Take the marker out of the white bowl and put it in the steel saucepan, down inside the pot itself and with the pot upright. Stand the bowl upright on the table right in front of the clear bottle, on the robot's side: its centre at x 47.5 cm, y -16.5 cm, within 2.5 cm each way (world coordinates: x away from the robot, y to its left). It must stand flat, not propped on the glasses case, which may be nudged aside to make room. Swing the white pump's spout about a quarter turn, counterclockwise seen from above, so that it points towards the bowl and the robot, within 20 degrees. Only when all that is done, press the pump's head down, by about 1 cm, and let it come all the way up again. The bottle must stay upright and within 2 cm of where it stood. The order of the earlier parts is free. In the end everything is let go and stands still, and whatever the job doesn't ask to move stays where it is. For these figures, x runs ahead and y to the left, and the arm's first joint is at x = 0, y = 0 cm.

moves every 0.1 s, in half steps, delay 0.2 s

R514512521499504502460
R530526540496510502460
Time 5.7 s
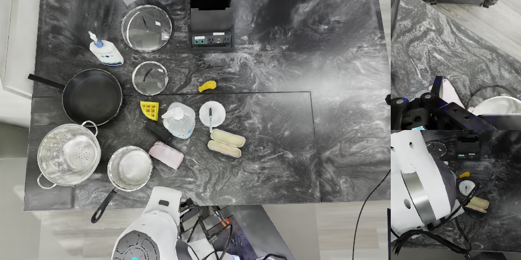C582 R483666210504600492416499446085e542581114

R544538561495514504460
R551546574495516504460
R554548581495516504466
R540534566496510502476
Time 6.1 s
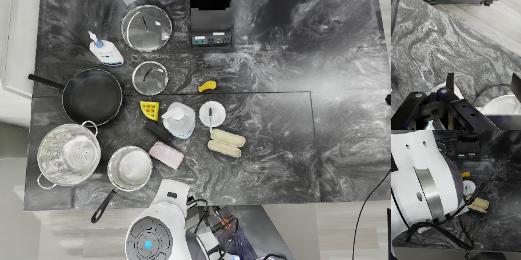C582 R487670215501599490413496452053e541580117

R539532567496510502485
R537530573496512502495
R543532583498514503500
R535526569498510503500
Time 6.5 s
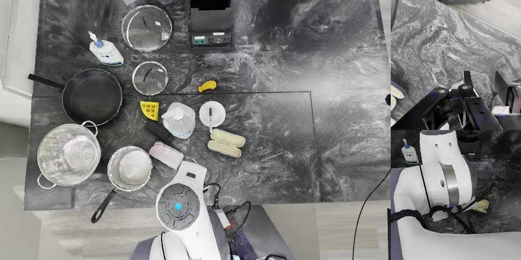C582 R494677223499599487409493458028e537578124

R534528574495512504500
R532530577495512504500
R535534587495514506500
R524528574495512506500
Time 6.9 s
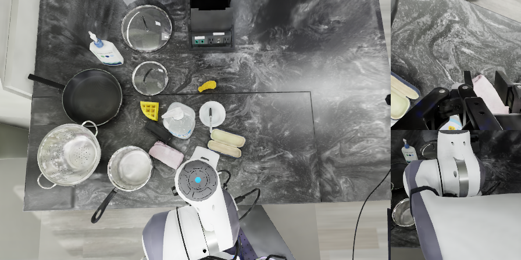C582 R500682232497599486407492465028e534577132

R525532577495512506500
R524534581494514508500
R527538591494516508500
R522530577495512506500
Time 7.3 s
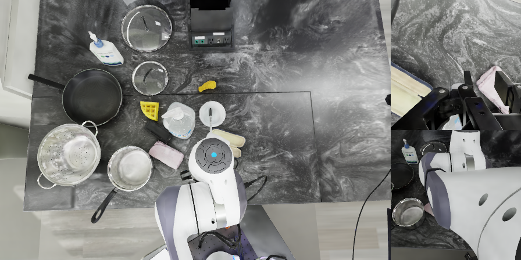C582 R505687241494598483405489472028e531578142

R524532581495512506500
R522534587495514506500
R526538595495516506500
R521530581496512505500
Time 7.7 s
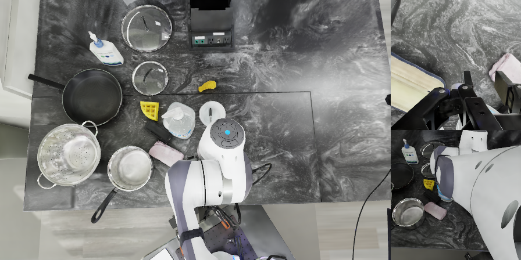C582 R509692250490598481403487480028e527579153

R521534584495512506500
R518536589495512506500
R522538597494514508500
R518530579495512506500
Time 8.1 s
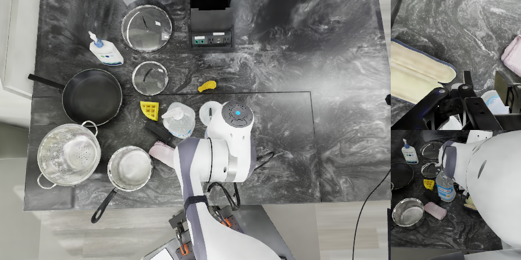C582 R513698260487597480402485487028e524583164

R518532582492512507500
R515534582492512507500
R517534591491514508500
R513528575492510507500
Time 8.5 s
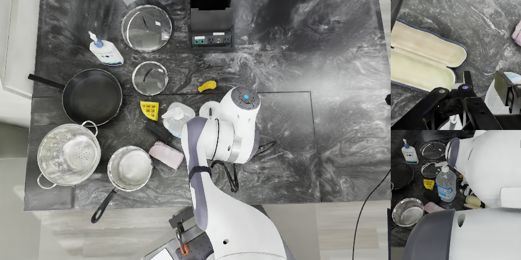C582 R516704271484597480402483495028e522588175

R513530578492510507500
R511530581491512508500
R509528580491512508500
R509526577492512507500
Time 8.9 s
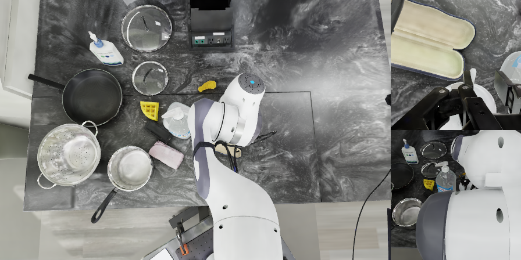C582 R519709281481596479402481502028e521595186

R504518558494508505500
R500514550494508505500
R497508543494508505500
R497504540495510506500
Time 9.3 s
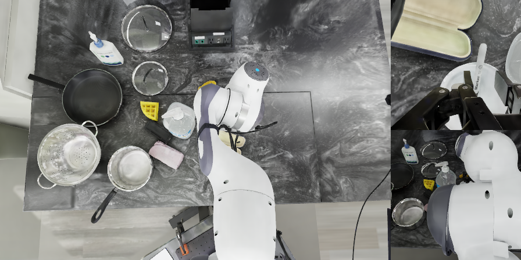C582 R521714289479595478402480506028e521602194

R498504539495510506500
R497502533495508506500
R497502530495508506500
R495502529495508506500
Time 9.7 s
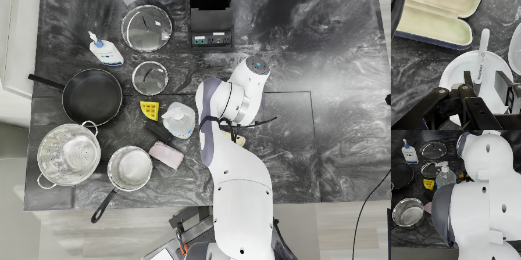C582 R522715293478595477403479509028e521606197

R495502529494508505500
R496500525495506504500
R494498521496506505500
R493496515496504505500
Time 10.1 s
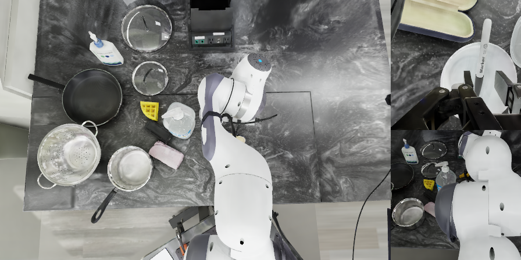C582 R522717296477594477403479511028e522609200

R493494512496504505500
R493492510496504505500
R493492510496504505500
R494492508498504503500
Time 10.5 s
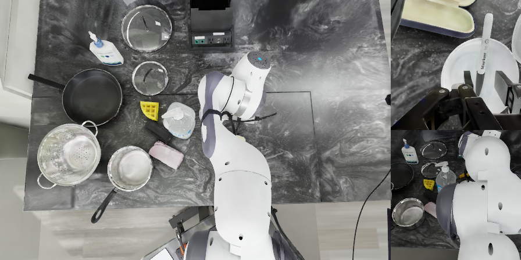C582 R522717296476594476403478511028e522611201

R498496506
hold
hold
hold
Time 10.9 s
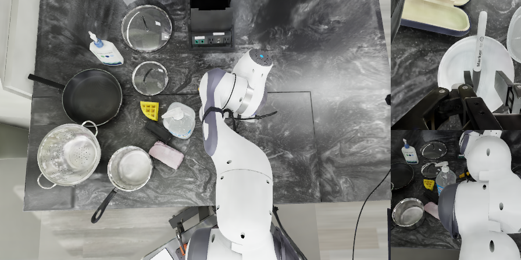C582 R522716298475594476404477513028e523611202

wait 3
R495514494
R488530489
R483548482
R480558480
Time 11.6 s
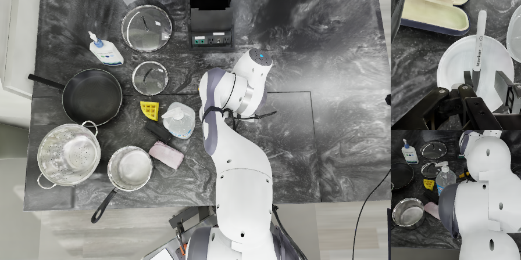C582 R521717297474593475404477513028e523612202

R482558481
R485550483
R488538486
R491530488506500499500
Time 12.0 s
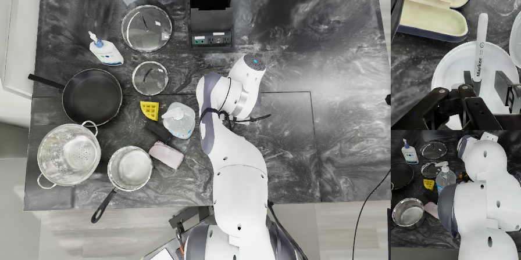C582 R518725295474593474404477514028e522614203

R494524491506500499500
R497524490506500499500
R497524490507500498500
R494526491507498498500
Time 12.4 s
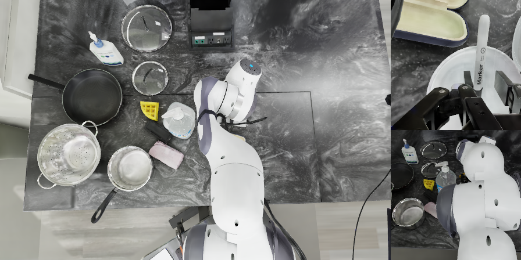C582 R517728294473593473404476514028e521614203

R494524491507498498500
R498518493507498498500
R499512494507498498500
R501508496506498499500
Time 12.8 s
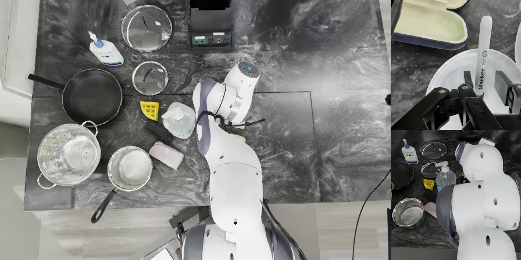C582 R516730293473593474404477514028e521614203

R502508497506498499500
R502506494
R502502494
R500496493
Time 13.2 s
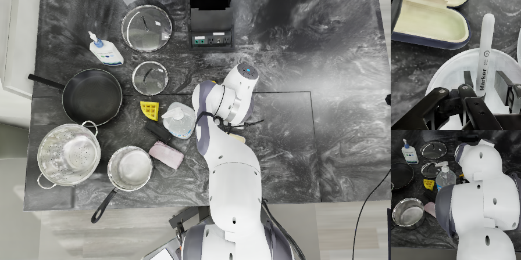C582 R516732293474593475404477514028e520614203

R501492496
R502490497
R501492498
R501496498
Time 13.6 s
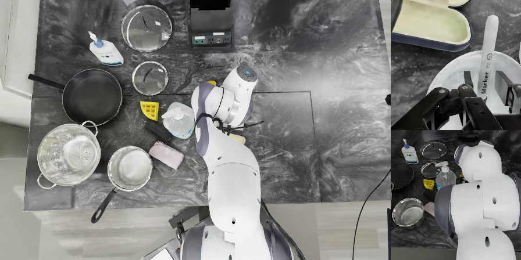C582 R516732293474594476404477513028e520613203

hold
hold
hold
hold
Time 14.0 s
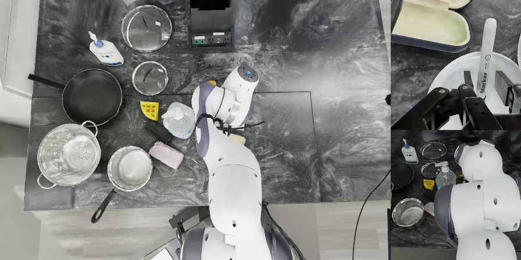C582 R516731292474594476404477513028e520613202

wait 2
R500502503500500500472
R500502503500500500472
R500502503500500500476
R500502503500500500486
R500502503500500500490
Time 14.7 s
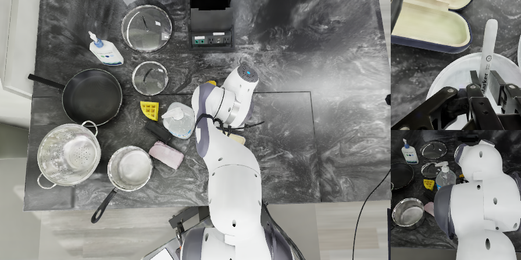C582 R516731292474594476404477513011e520613202

R500502503500500500490
R500502503500500500490
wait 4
R506474499
R511446498
R516400492
R517360481
R507346445500502497490
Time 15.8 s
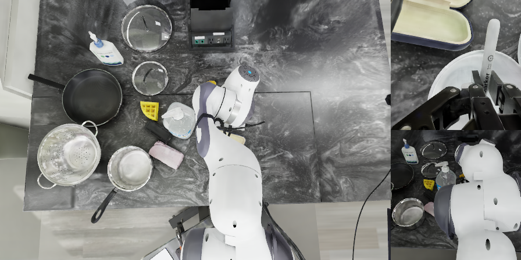C582 R517728293474594477404476513011e521610200

R499348412502506491490
R486384383501510488490
R473420367500512487490
R472448365502512487490
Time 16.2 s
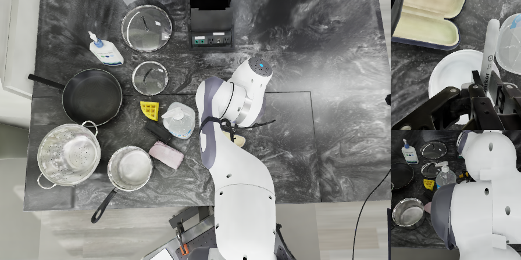C582 R518707289474594480404476514011e521600191

R481472390501510488490
R480478394504512488490
R479476396505514486490
R474472392508514486490
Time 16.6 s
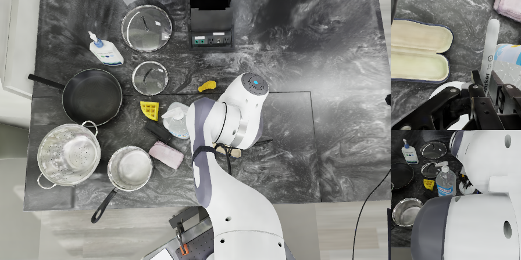C582 R513701276476595482404479519010e522589177

R477472407507512488490
R465474411510512487490
R455478413510512487490
R444482412511514486490
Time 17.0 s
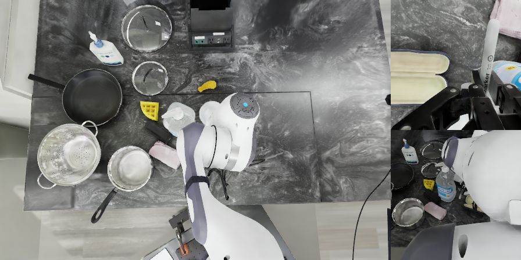C582 R508698265480597486404483524010e523583165

R454486425508512486490
R448488433510512487490
R442492438510512487490
R432494441511512486490
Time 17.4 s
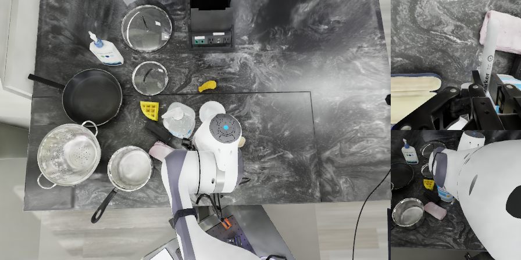C582 R499697256483598490405487529010e525580156

R445496450510510487490
R441498455510510487490
R438500463508510489490
R428502463510512487490
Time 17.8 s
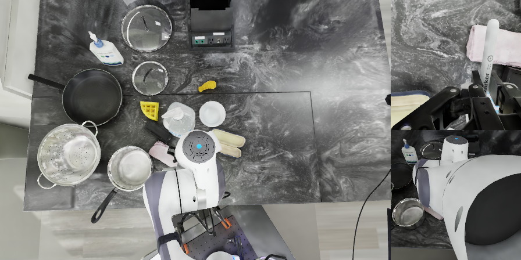C582 R488697250487599494406490533010e525579151

R443502469508508489490
R439504474508508489490
R436508479508510489490
R426512481510510487490
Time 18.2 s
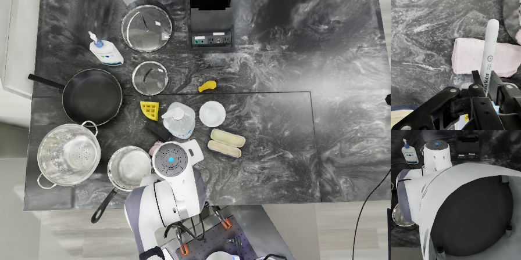C582 R476698247490599496408492537010e523578150

R441514485508508489490
R436516489508508489490
R431518495508510489490
R421518498510510487490
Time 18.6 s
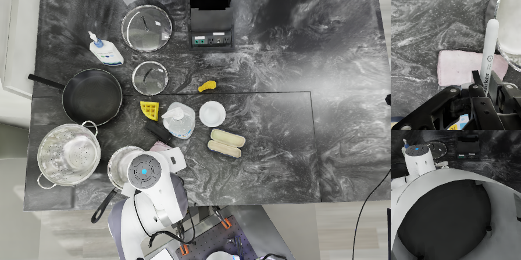C582 R466699243493600500409494541010e520579151

R433514502508508489490
R428514503508508489490
R428514505508510489490
R425512506508510489490
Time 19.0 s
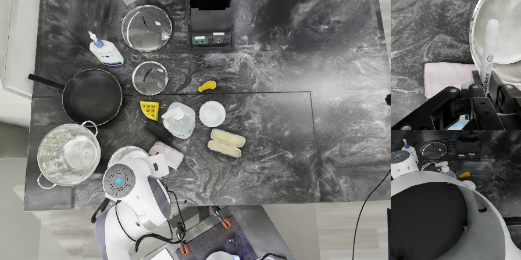C582 R455702241497600502411496545010e516580153

R430512507508508489490
R450508507507506490490
R461506508506506492490
R468504509506506492490
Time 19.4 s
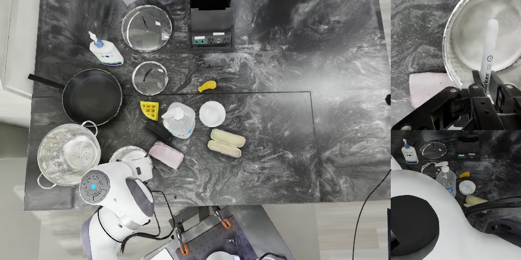C582 R444704241500600505412498548010e512581156

R470502507506504492490
R472502504506504492490
R473502502506504492490
R478502503503502492490
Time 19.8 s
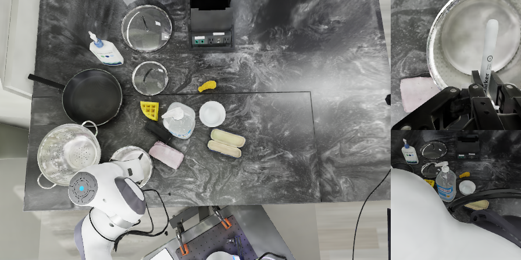C582 R440705241501600506413498550010e509583158

R480500503503502492490
R480500503503502492490
R484498501503502492490
R490498500503502492490
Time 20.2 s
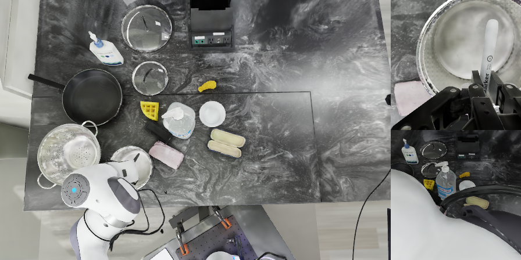C582 R437705241502600507414498551010e507583159

R497496500503502492490
R500496500503502492490
R502494501503502492490
R502494501503500492490
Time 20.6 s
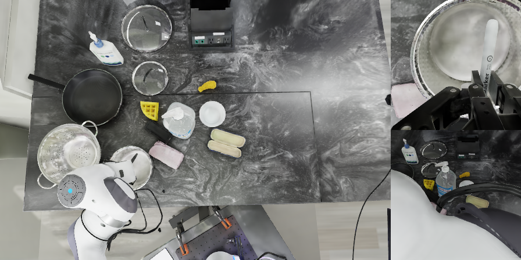C582 R435706241502600508414498551010e506584160

R501496498502500494490
hold
hold
hold
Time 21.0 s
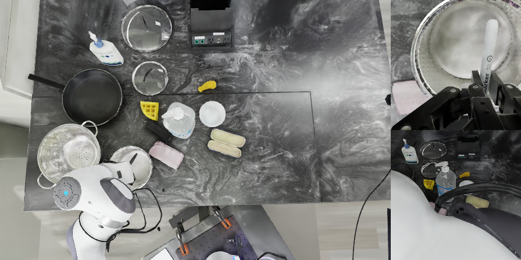C582 R435705241505599509414499551010e506584160

hold
hold
R502522501
R502542501
R499570502
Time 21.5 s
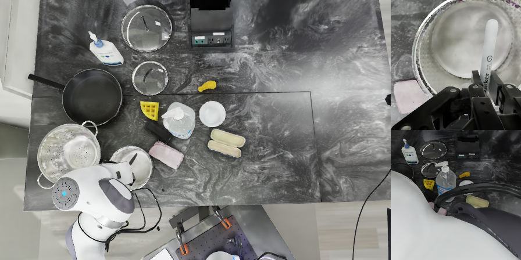C582 R435705241506599509414500552010e505584161

R498590503
R495588504
R496588505
R499580504
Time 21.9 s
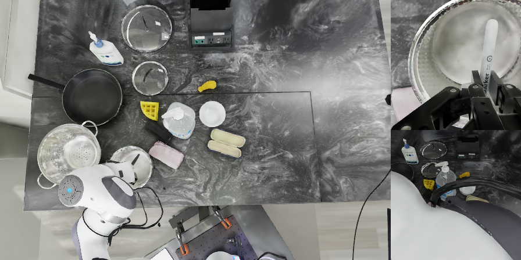C582 R435716241508599508414503552010e502587164

R499568504504500505490
R500558503504500505490
R500538503504500505490
R500530503504500505490
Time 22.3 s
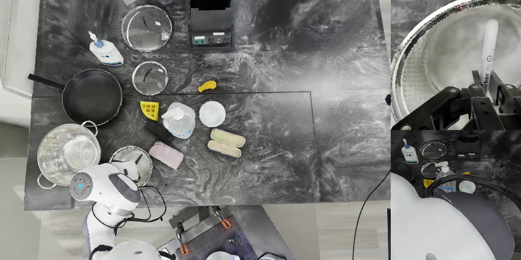C582 R435727241508599507414503552010e498591169

R501524506504500505490
R501522506505500506490
R501522506505500506490
R499522504504500505490
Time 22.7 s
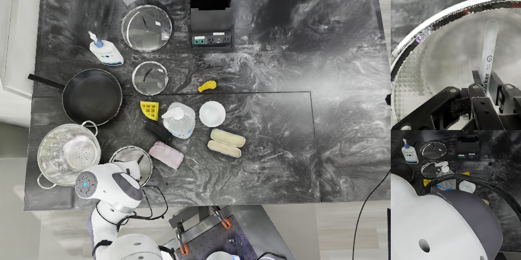C582 R435731241508599507415503552010e496593171

R500522503504500505490
R499522504505500504490
R498518506505500504490
R498512506506498505490
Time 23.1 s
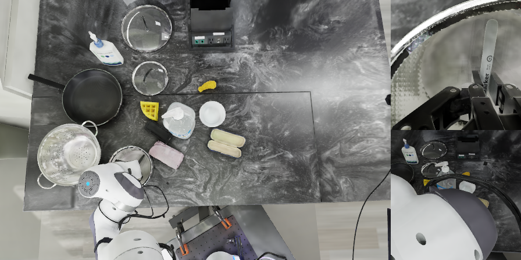C582 R435734241508600506415503552010e495594173

R498506506505498506490
R498502506505500506490
R499500504504500505490
R499500504504500505490
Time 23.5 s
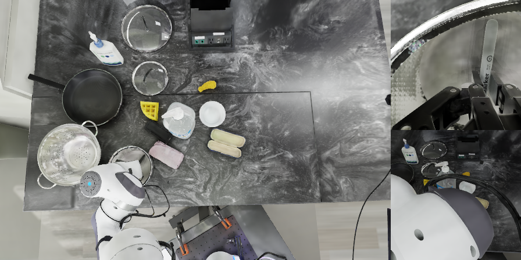C582 R435736241507599507414503552010e494594173

hold
hold
R502502494
R502500494
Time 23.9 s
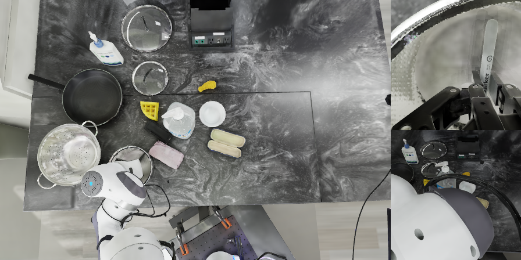C582 R435736242506599509415500552010e494594173

R501498496
R500496497
R501496498
R501496498
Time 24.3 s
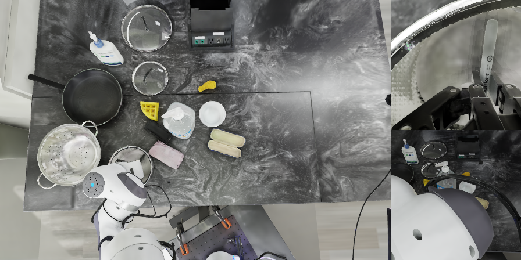C582 R435736242505599509414500552010e494594173

R501496498500500500514
R501496498500500500512
R501496498500500500512
R501496498
R501496498
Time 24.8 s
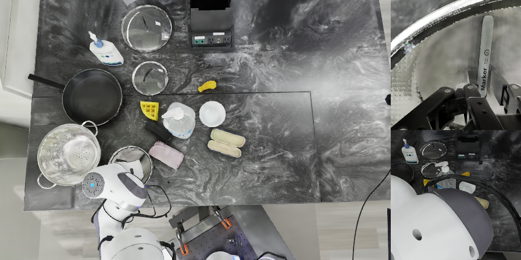C582 R435736242505599509414500552023e494594173

hold
hold
hold
hold
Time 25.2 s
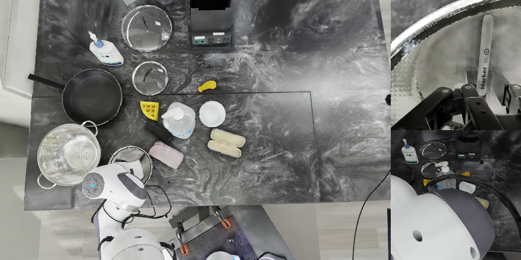C582 R435736242505599509414500552023e495594173

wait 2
R498472499
R500442500
R501396498
R504362495
R512340491
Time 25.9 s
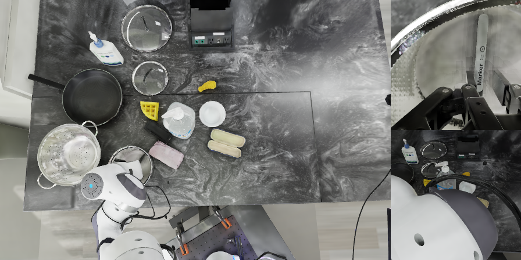C582 R435731242504599510415499552023e497591170

R519332492
R543366493498498499518
R565404494497498500518
R585438497497498500514
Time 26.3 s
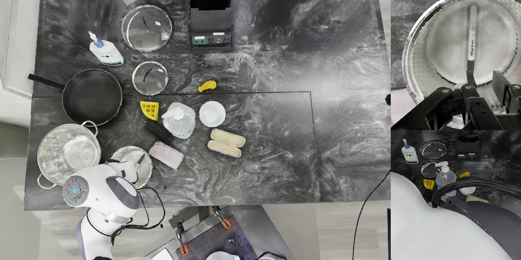C582 R436707242504599510415498552026e505585161

R574470499497500500505
R580488498
R584498496499500502500
R594504499498500503500
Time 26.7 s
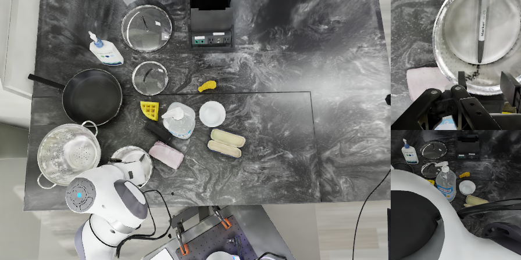C582 R446699242502599510415497552040e513580154

R577502501
R579502505501498506500
R581502506502498507500
R590502508504498508500
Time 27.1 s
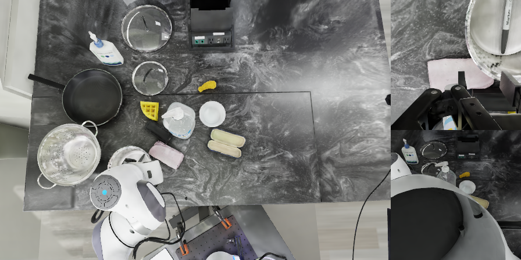C582 R459700242502600508415497553040e519579150

R574500509505500506500
R576502513505500506500
R578502517504498505500
R586506523502498507500
